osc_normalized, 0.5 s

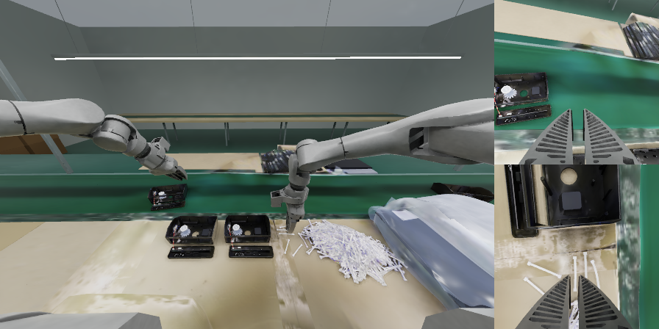R 316 -165 34, 0 0 -100, 100 -6 0, 13. L 463 334 222, 57 -16 -81, -3 -98 18, 19. Base. Camera -121 25 595, 89 0 -46, -1 -100 0

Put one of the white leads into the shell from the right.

[0.021, 0.007, -0.017, 0.003, -0.010, 0.003, 0.78, 0.081, 0.086, 0.051, 0.003, -0.026, 0.004, 0.66, 0.000, 0.000, 0.000]
